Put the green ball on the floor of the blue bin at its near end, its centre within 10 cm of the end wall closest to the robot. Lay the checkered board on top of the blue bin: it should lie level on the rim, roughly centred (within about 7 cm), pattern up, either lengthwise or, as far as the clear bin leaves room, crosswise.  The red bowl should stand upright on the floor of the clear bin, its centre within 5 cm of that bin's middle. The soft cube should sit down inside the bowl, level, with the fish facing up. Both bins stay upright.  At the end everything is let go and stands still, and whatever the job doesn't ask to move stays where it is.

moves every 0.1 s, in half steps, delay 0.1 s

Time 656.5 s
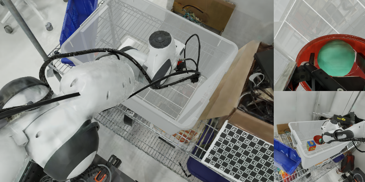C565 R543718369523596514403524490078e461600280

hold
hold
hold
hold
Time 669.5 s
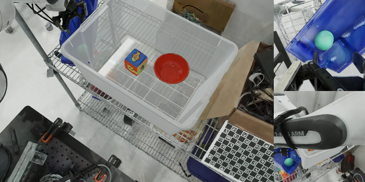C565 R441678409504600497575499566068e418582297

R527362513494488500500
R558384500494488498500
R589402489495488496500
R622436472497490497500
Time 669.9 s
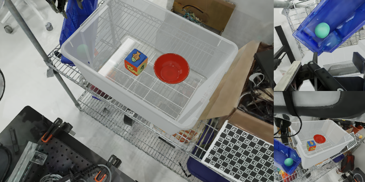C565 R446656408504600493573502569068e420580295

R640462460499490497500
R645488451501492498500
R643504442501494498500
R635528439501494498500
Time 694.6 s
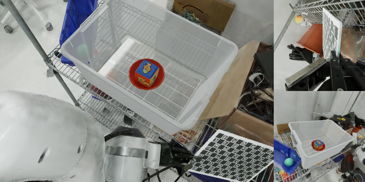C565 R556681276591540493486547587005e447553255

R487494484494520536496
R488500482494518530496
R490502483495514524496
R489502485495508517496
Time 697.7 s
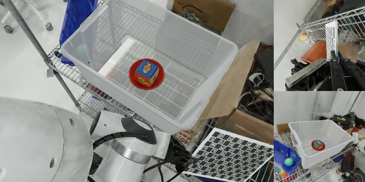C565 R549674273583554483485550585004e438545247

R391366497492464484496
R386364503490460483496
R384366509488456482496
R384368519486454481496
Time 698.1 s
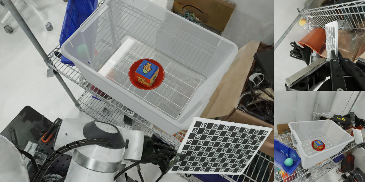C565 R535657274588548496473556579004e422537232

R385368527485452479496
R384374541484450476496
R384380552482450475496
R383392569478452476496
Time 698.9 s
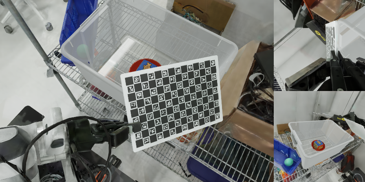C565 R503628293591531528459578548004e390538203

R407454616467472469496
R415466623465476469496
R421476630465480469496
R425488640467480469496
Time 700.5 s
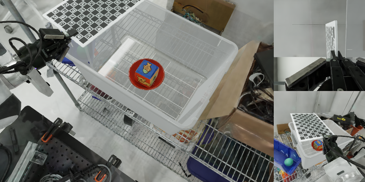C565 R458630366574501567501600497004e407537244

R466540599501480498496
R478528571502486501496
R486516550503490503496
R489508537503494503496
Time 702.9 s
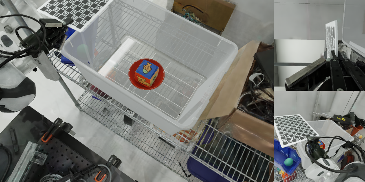C565 R449637382561505579499600494004e414541256

R451518566489476511496
R453532567491478511496
R450544570491478511496
R454548565491480511496
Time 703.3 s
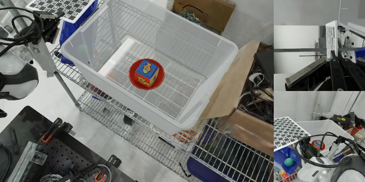C565 R440638391550511586496599489004e415542257

R454560565491482511496
R452568565493482512496
R457564558494486510496
R461578549496490509496
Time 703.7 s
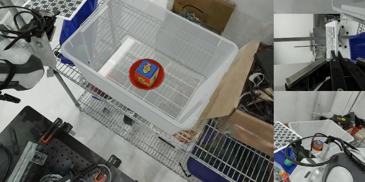C565 R434646398541517590493599485004e418546263

R462588541499492508496
R467584534500494506496
R472592525503498503496
R478596521506500500496
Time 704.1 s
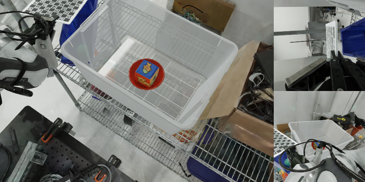C565 R429656401537520591490598482004e422551271

R484588517508502501496
R493594512511502500496
R503598508512504498496e491572574
R506588507512504496496e483566569
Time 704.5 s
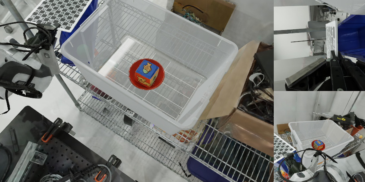C565 R428668401537517591490599486004e424559278

R517584501516504493496
R522572498518502492496
R530566495518502492496
R529556497514502493496e465554548
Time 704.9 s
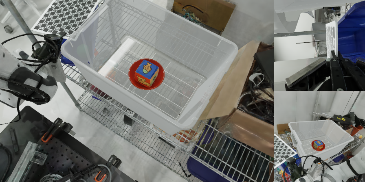C565 R431678399539509592491599494004e423566286

R523548496511500494496e454544544
R513536499511498494496
R502522501511496494496
R502522501509494493496e450526527
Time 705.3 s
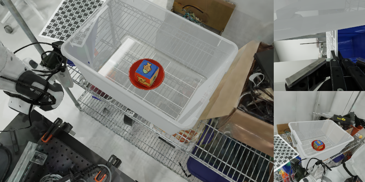C565 R435684398539505592492600498004e420571290

R504524500507492494496e446524526
R502520501507494494496
R497518503504494495496
R494520504504496495496e446524521
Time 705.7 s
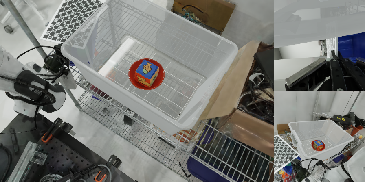C565 R435687397537503593493600499004e416573292

R498524504504496495496e442526521
R499524502504496495496
R497522501
R500518500e464520513
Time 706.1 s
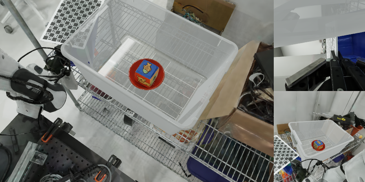C565 R435688398534502594493600500004e411574293

R504514500e471516512
R504514500
R504512500
R503512499
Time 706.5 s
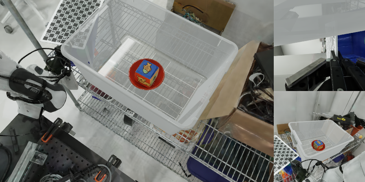C565 R435689398534501594494600501004e409575294

R503510499
R505506498
R505504498
R505504498
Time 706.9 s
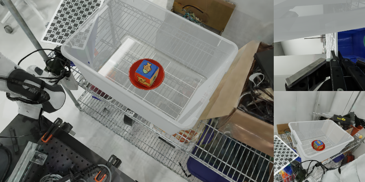C565 R435689398535500594495600502004e407576295

R503504497
R501504498
R501504498
R501504498
R501504498
R501504498
R501504498
R501504498
R501504498497502501522
R501504498497502501522
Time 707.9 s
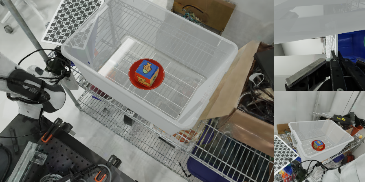C565 R435689398535500594495600502005e407577295

R501504498498500499521e470500500
R497496501500500500511e461500499
R490490494
R500500500500500500500
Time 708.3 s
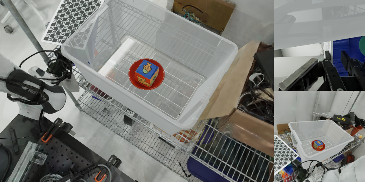C565 R436691397536501593496600500027e405577295

R500500500
R507500499
R506498500
R504498502
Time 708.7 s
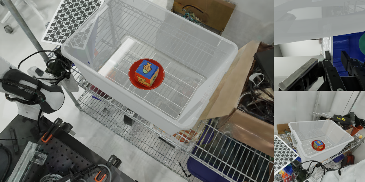C565 R436691397536502593496600500027e403577295

Re511500500
Re509500499
R493494484
R488490467
R481488445
R476482427e463470480
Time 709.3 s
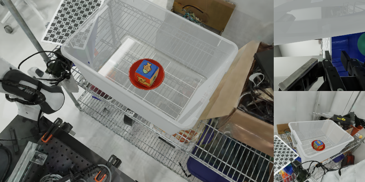C565 R435692395536502593496600499027e402577295

R476480427e453470478
R475478434
R481478451
R490478466
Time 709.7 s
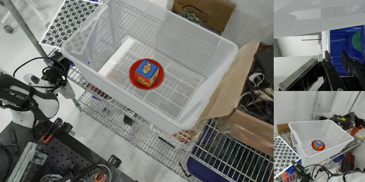C565 R432692388536503593495600499027e398575294

R499478476
R503478482
R501480487
R497484492
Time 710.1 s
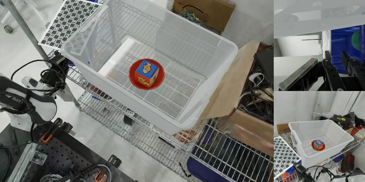C565 R433691385536502593495600499027e397574293

R494490498
R496496500
hold
R501504503
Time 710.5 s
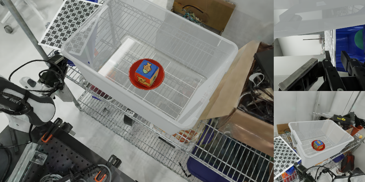C565 R432689385536502593495600500027e397572292

R503504503
R501504503
R501504503
R501504503
R501504503
R501504503
R501504503
R502504505500500500474
R505504509500500500474
R514504519500502500477
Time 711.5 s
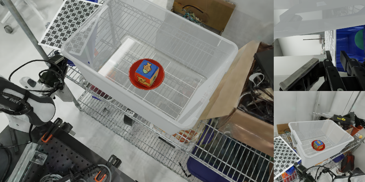C565 R432689385536502593496600500014e396573292

R521504528502502501486e481518510
R527506535e477522510
R526506537
R518506535499504502500
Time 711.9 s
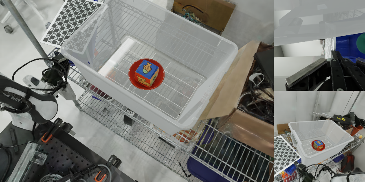C565 R436689387537500593496600501003e395574293

R512506529
R511506526e474516505
R512506524e471516503
R512506524
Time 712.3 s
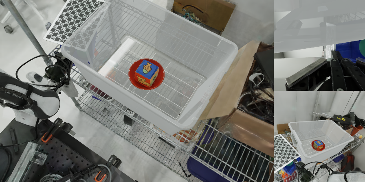C565 R438689390538500593496600501003e394576293

R510506523
R510506519
R509506515e481512503
R506504511e482510501
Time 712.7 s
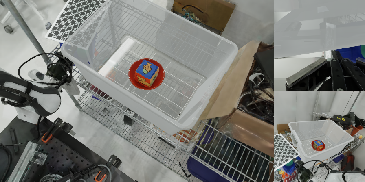C565 R439689392538500593496600501003e391577294

R503504510
R499504508
R499506508
R500506506
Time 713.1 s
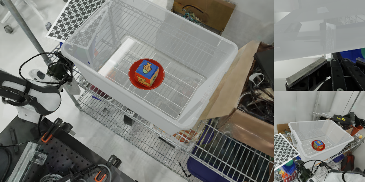C565 R439689393538500592496600501003e389577294

R500506504
R499506502
R500506500
R501506498
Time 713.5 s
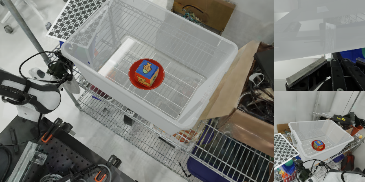C565 R439689394538501592495600501003e389578294

R499506497
R499506497
R499506497
R499504497
R499504497
R499504497
R496504494499496502498
R492504493499490502497
R487504488497482501498
R483504484497476501497e472502495
R480502481497472501497e462506493
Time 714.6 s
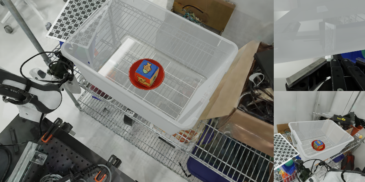C565 R440689394535501594495600500003e388578294

R476502479497472501497
R475502483497478501498
R476502486499484502497e478502495
R477502488499488502497e484500496
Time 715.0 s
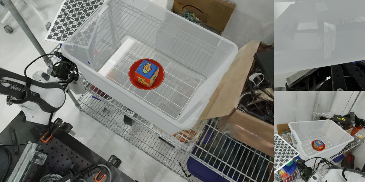C565 R440689392527503596495600498003e384579293

R476502490499490502497
R476502490499492502498
R479502489499492502497
R482502491499492502498
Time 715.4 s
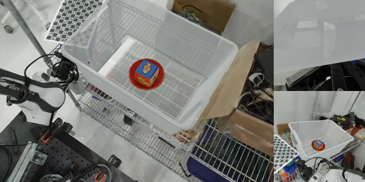C565 R438689392525503597495600498003e383579293

R488500493
R494500493
R495500496
hold
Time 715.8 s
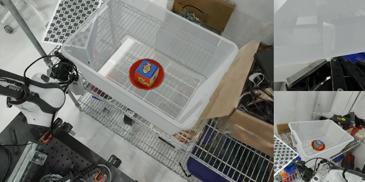C565 R437689391522503597495600498003e382579293

hold
hold
R504496500
R508496501
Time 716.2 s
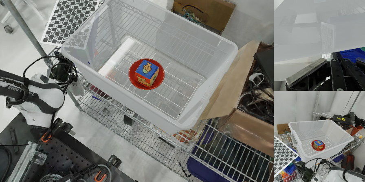C565 R435690391521504598495600498003e382579293

R508494501
R508494501
R508494501
R508494501502504501540
R508494501502504501540
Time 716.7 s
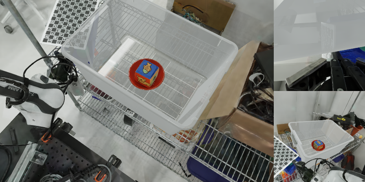C565 R435690391522504598494600497005e382579293

R505494487503504499540e469508492
R498492473503502499537e453508487
R491490459503502497528
R483488452502500496519
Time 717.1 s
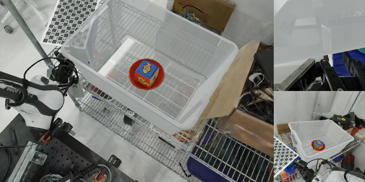C565 R436691387524505597492600497043e380579292

R484484459504498495509
R489478468507498494500e434514477
R494474482509498495500e443516481
R495474496509498495500
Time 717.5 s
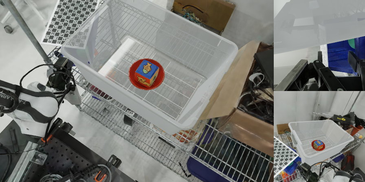C565 R435691381524507597492600495052e376578290

R494480504507496494500
R499484508507498494500
R503486510507498494500
R501486509507498494500
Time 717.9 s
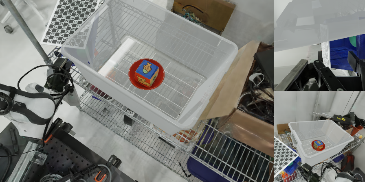C565 R434690380524506597492600496052e373579289

R498490510507496494500
R496494509504496495500
R497498507
R500500506
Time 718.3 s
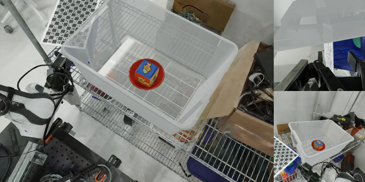C565 R434688381523503597494600498052e371580288

R500500504
R501500503
hold
hold
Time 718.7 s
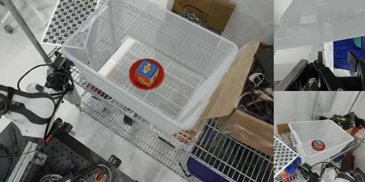C565 R434688381522503597495600498052e370581288

hold
hold
hold
hold
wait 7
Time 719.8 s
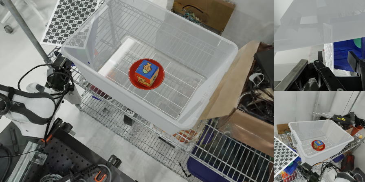C565 R434688381523503597495600498052e370581289

done
